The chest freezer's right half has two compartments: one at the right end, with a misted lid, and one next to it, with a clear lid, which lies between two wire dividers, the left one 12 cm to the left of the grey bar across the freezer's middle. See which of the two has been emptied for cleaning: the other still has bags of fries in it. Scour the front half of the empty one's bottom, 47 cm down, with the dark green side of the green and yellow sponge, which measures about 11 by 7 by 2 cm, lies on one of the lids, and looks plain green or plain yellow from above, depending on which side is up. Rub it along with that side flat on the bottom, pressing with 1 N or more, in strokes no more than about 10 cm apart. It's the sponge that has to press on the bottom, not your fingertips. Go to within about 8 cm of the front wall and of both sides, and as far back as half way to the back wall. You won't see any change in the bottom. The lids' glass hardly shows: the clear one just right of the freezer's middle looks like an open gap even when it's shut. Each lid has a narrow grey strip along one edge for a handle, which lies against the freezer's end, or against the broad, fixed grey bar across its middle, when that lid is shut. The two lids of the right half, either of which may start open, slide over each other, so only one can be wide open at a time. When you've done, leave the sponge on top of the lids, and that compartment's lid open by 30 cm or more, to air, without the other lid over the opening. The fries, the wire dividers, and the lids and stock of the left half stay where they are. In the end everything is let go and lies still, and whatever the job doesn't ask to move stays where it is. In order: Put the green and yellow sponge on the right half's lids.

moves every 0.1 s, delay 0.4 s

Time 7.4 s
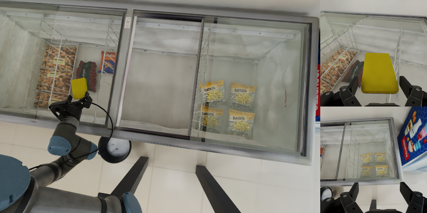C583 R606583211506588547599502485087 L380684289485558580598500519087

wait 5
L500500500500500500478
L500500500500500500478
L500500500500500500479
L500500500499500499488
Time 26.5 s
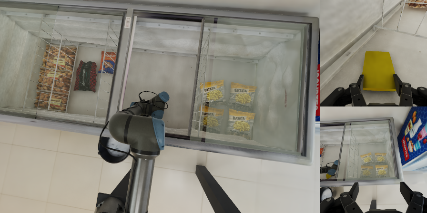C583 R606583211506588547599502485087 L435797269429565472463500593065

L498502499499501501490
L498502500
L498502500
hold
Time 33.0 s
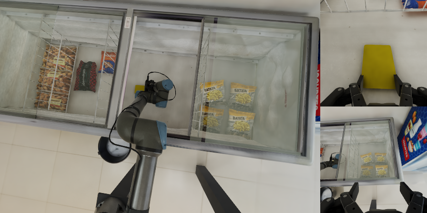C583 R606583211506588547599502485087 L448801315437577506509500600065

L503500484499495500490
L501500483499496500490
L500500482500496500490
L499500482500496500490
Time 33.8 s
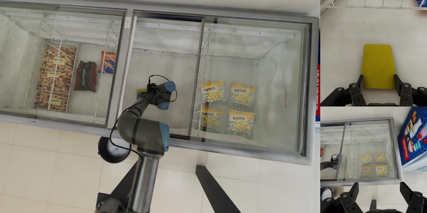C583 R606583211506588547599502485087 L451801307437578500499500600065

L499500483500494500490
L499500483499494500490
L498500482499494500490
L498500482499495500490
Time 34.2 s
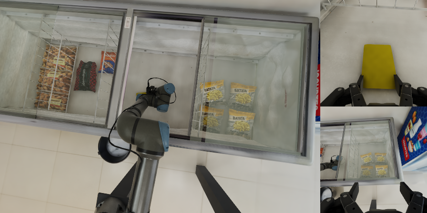C583 R606583211506588547599502485087 L450801301437578496494499600065

L498500482500495499490
L498500482500494499490
L498500482500494499490
L498500483500494500490
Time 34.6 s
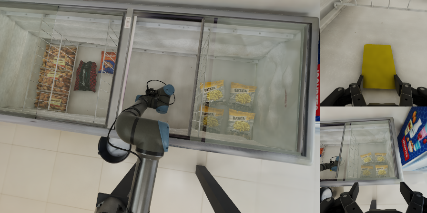C583 R606583211506588547599502485087 L449801295437577492487500599065

L498500483500495500490
L498500483500494500490
L498500483499494500490
L498500483499494500490
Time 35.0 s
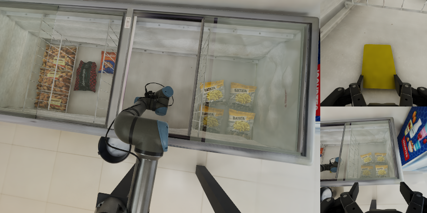C583 R606583211506588547599502485087 L448801289438578488480500598065

L498499482500495500490
L498500481500495499490
L499500482500494499490
L499500483500494499490
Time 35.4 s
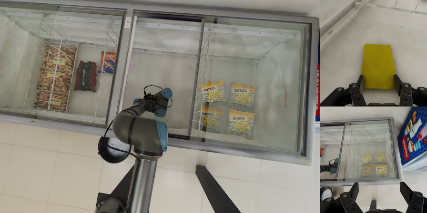C583 R606583211506588547599502485087 L447801282439577483472500596065

L499499483500494500490
L498499483500495500490
L498500483499495500490
L498500483499495500490
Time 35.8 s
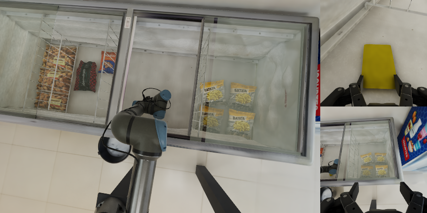C583 R606583211506588547599502485087 L446802277441578480467500594065

L500500483500495500490
L501500482500494500490
L502500485500495499490
L508500490500496499490
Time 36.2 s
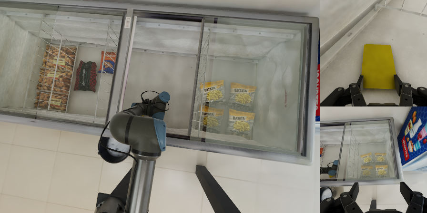C583 R606583211506588547599502485087 L445801271442578476461500592065

L513499494500497499490
L517500496500497499490
L518499498
L519500498501498498490
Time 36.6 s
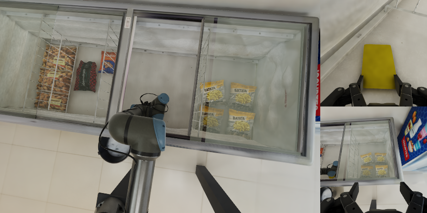C583 R606583211506588547599502485087 L445802266443578472456500590065

L520500498
L516500499
L516500499501500498490
L516500498
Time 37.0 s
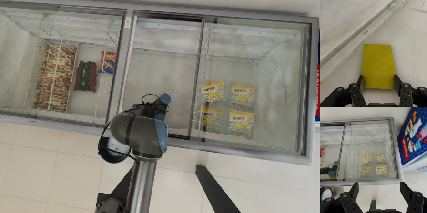C583 R606583211506588547599502485087 L450802264445578471453500588065

L519500497
L516499498500499498490
L516499499
L517499500501499497490
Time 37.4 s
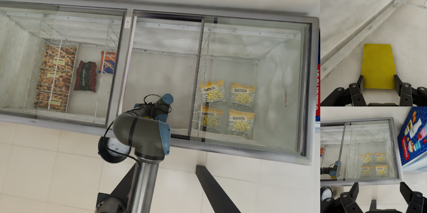C583 R606583211506588547599502485087 L455802263446579471452500588065

L519500500
L516500505502501498490
L513500511501501498490
L509500513501502498490
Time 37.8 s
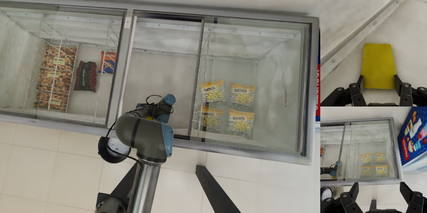C583 R606583211506588547599502485087 L460802263448580471452500587065

L506500515501502498490
L504500515
L504500517501502498490
L503501517501502498490
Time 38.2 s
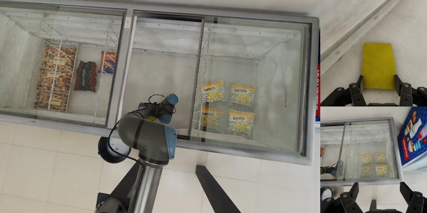C583 R606583211506588547599502485087 L465802265449582473452500588065

L502501511
L503501512500502499490
L503500512500502499490
L504500516500503499490
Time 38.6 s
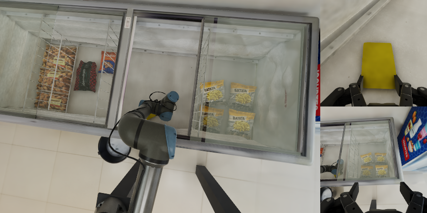C583 R606583211506588547599502485087 L467802271451583475455500589065

L503500516501503499490
L502501512
L502501511500503499490
L503501513500503499490
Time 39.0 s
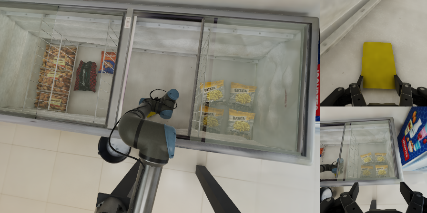C583 R606583211506588547599502485087 L467802275451584476457500590065

L503500517500504499490
L503500516501503499490
L502500510
L502500511500503500490
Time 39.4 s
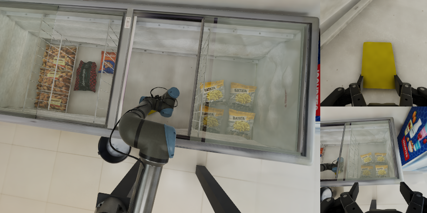C583 R606583211506588547599502485087 L468802280451585479460500592065

L502500513500504500490
L503500517500505499490
L504501515500504499490
L504501511
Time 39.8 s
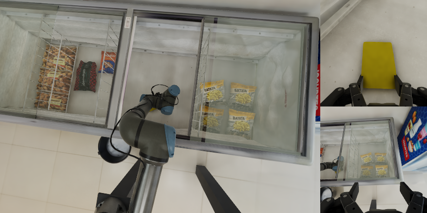C583 R606583211506588547599502485087 L469802285451585481463500593065

L503501510500502499490
L503501511500503499490
L504500516500505499490
L503501516500505499490
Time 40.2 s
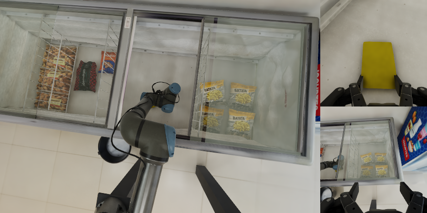C583 R606583211506588547599502485087 L470802290451585484468500595065

L502500510500503499490
L503501510500503499490
L503500512500503499490
L503500517500505499490
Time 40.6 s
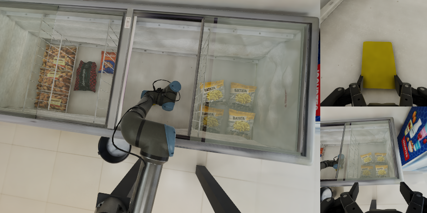C583 R606583211506588547599502485087 L471802295451586486472500596065

L503501515500505499490
L503501516500505499490
L503501516500504499490
L503501516500504499490
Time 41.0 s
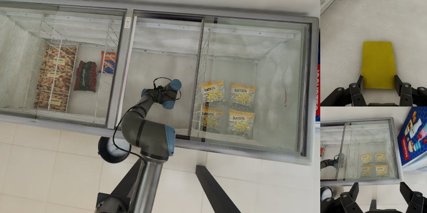C583 R606583211506588547599502485087 L472802300451587488476500597065

L503501515500504499490
L502501509
L503500510500503499490
L505501510500504499490
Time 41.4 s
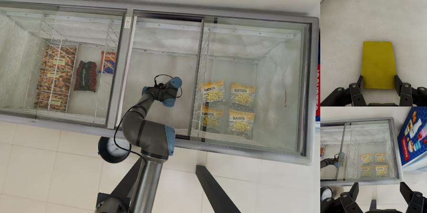C583 R606583211506588547599502485087 L473802306452587491482500598065

L507501513500505499490
L511501507500505499490
L515501503500505498490
L518501499500505498490
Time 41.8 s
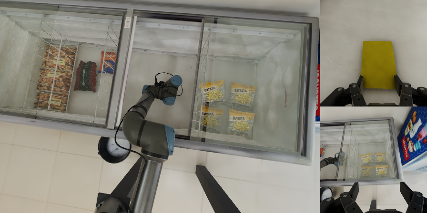C583 R606583211506588547599502485087 L474802310452588493486500599065

L514501499500503498490
L514501497
L515501497500502498490
L519501496
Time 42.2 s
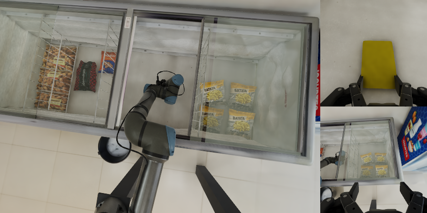C583 R606583211506588547599502485087 L477802313453588497492500600065

L515502496
L515500497500501499490
L513501496499500498490
L515501496
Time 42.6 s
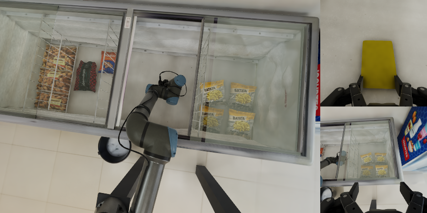C583 R606583211506588547599502485087 L482802313455589498496500600065

L515500497
L512501497
L510501496500499499490
L509501496
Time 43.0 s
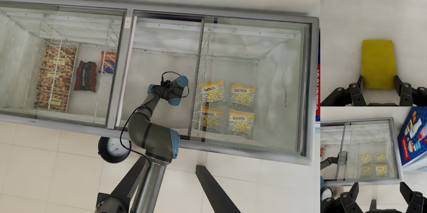C583 R606583211506588547599502485087 L486802312456590498496500600065

L510501496500498499490
L510500497
L509501497500498499490
L507501496
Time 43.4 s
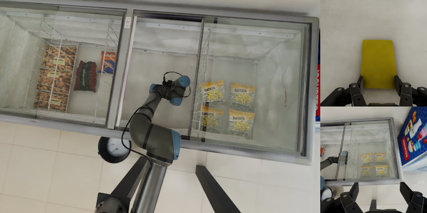C583 R606583211506588547599502485087 L490802311457590498495500600065

L507501496500498499490
L505501496
L504501496500498500490
L503500495
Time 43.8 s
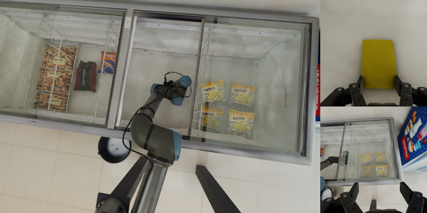C583 R606583211506588547599502485087 L493802311458591497493500600065

L503500495499498500490
L502500495499498500490
L502500496
L501501496500498500490
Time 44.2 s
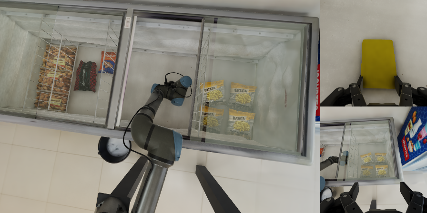C583 R606583211506588547599502485087 L493802310458591497491499600065

L501500495
L502500496500498500490
L502500495500498499490
L503500496
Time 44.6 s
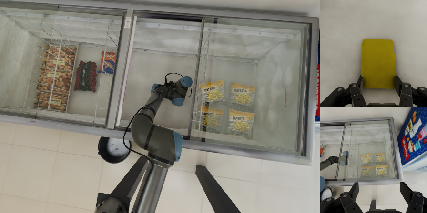C583 R606583211506588547599502485087 L494802309458591496489500599065

L502500495500498499490
L502499497
L502499497499498500490
L502499497
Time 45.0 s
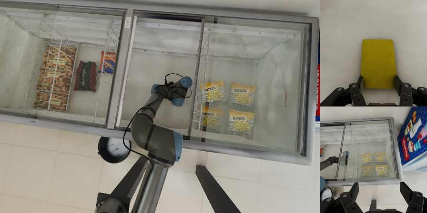C583 R606583211506588547599502485087 L494802308458591495487500599065

L502499497
L501500497
hold
L502499500
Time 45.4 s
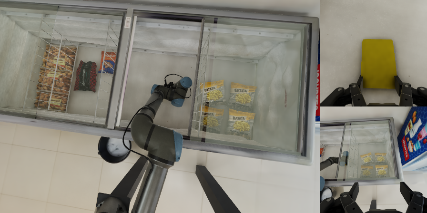C583 R606583211506588547599502485087 L494802307459591494485500599065

L502499500
L502499500
hold
hold
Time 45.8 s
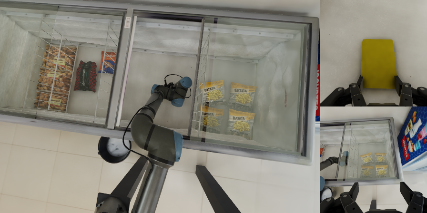C583 R606583211506588547599502485087 L494802306459591493485500599065

L500499494501496500490
L498499488501492500490
L497499484500490500490
L496500486500492500490
L495500486500491500490
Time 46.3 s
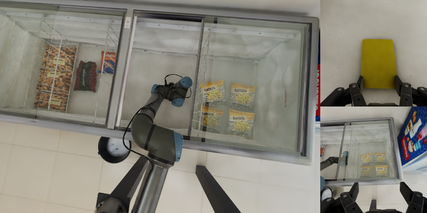C583 R606583211506588547599502485087 L494802306459591493484500599065

L495500485500490500490
L495501484500489500490
L496500485500491500490
L495501485500490500490
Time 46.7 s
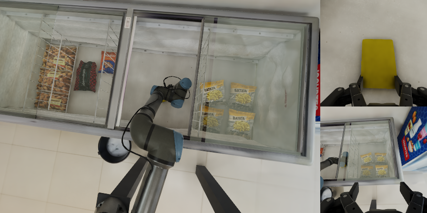C583 R606583211506588547599502485087 L494802301460591489474500597065

L495500485500489500490
L494500485500488500490
L495500486500490500490
L495500486500490500490
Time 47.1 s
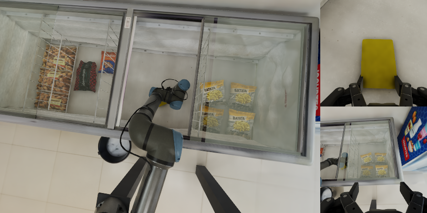C583 R606583211506588547599502485087 L492802295461591485462500593065

L495500486500489500490
L495500485500488500490
L495500486500489500490
L495500485500489500490
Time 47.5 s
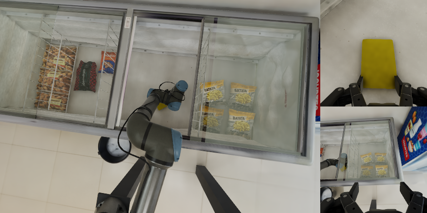C583 R606583211506588547599502485087 L491802290464591480450500587065

L494500485500489500490
L494500485500488500490
L494500485500488500490
L494500485500488500490
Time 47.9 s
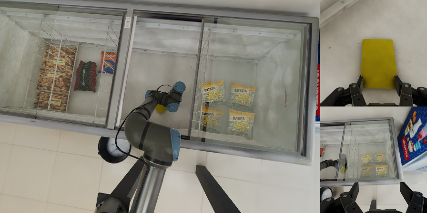C583 R606583211506588547599502485087 L490802284467591475439500579065

L493501484500488500490
L493501484500489500490
L493501484500489500490
L494500484500489500490
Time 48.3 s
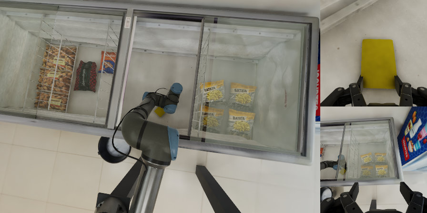C583 R606583211506588547599502485087 L488802279471591471428500569065

L494500484500488500490
L494500483500489500490
L493501484500489500490
L495501489500493500490
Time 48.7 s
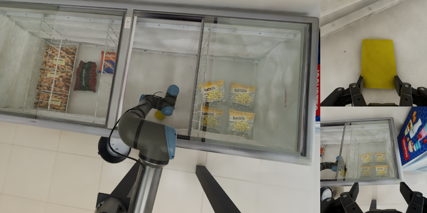C583 R606583211506588547599502485087 L486802273476591467418500557065

L496501489500491500490
L497501487500489500490
L497500485500486500490
L504501488500486500490
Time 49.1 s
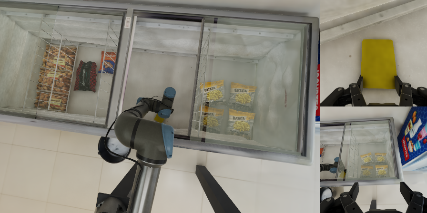C583 R606583211506588547599502485087 L484802268480591464412500547065

L510501491500485500490
L511501495500488500490
L512500497500490500490
L514500498500492500490
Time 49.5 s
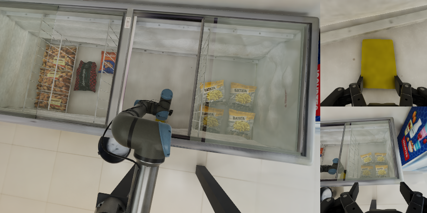C583 R606583211506588547599502485087 L484802264486591462406500535065

L517500498500491500490
L517500498500491500490
L517501498500492500490
L517501497500492500490
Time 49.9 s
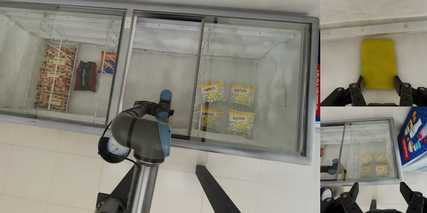C583 R606583211506588547599502485087 L488802261492591460402500519065

L511502498500495500490
L510502499500495500490
L511502501501494500490
L514501501501493500490
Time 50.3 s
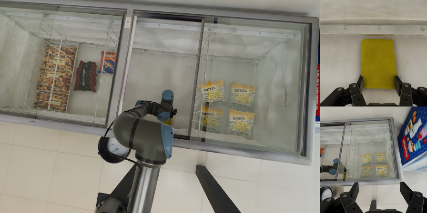C583 R606583211506588547599502485087 L494802261496591460400500510065

L510502506500494500490
L506502511500495500490
L504502515500494500490
L502501516500494500490
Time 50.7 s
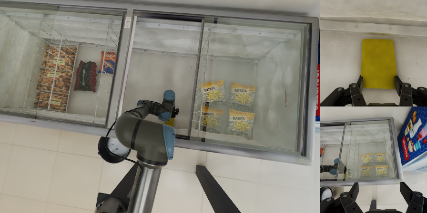C583 R606583211506588547599502485087 L498802261499592460400500502065

L500501517500495500490
L499502517500496500490
L499502516500496500490
L499502512500497500490
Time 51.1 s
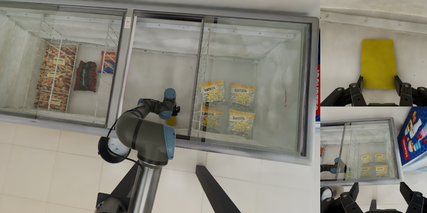C583 R606583211506588547599502485087 L501802265502592460400500495065

L499501512500497500490
L499502513500496500490
L500502517500496500490
L499502517501496501490
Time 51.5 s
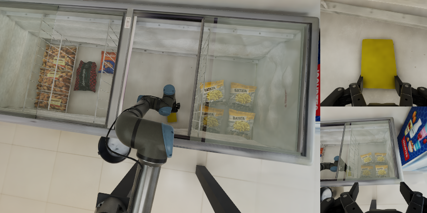C583 R606583211506588547599502485087 L502802270504592460400500490065

L499501512
L499501512500496501490
L499502513500496500490
L499502517500495500490
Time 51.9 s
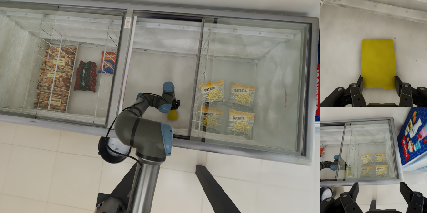C583 R606583211506588547599502485087 L502802276506592461401500486065

L499502516500496500490
L499502512
L499502512500497500490
L499502513500496500490
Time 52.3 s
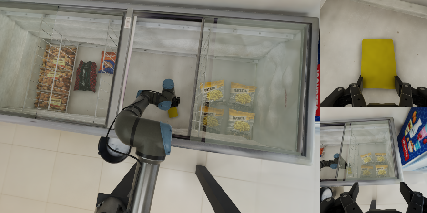C583 R606583211506588547599502485087 L502802280507592462402500481065

L499501517501495500490
L499502516500496500490
L499502511500497500490
L499502512500497500490
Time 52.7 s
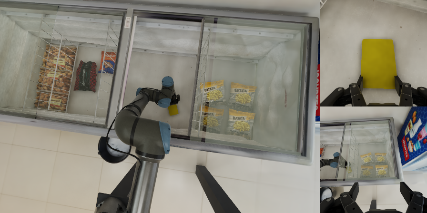C583 R606583211506588547599502485087 L503802286509592462403500477065

L499502513500496501490
L499502517501495501490
L499502517500495501490
L498502511500496500490
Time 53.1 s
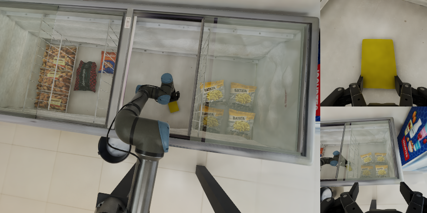C583 R606583211506588547599502485087 L503802291511592463404500473065

L498502512500496500490
L498502512501495500490
L499502517501494500490
L499502516500494500490
